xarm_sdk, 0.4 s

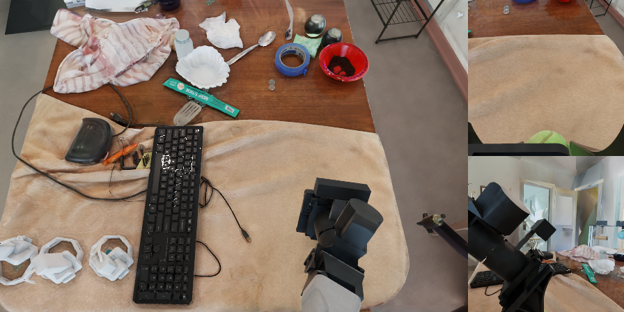R 237 -236 87, 65 -36 -67, -48 -88 0, 54. Camera 155 -3 767, 38 -14 -91, -35 -94 0
arm.set_servo_cartesian([237.0, -235.7, 86.9, 179.9, -48.3, -28.6])
arm.set_gripper_position(622)

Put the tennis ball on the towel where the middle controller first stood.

arm.set_servo_cartesian([245.6, -241.9, 56.4, 179.9, -48.0, -28.7])
arm.set_gripper_position(161)
